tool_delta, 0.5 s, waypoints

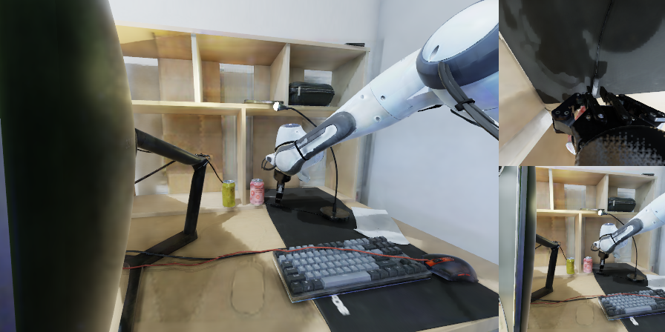R 135 275 751, -4 93 36, -23 34 -91, 28. Camera 338, 0 16 99, 100 0 0

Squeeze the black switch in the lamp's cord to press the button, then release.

R499502506499499500501
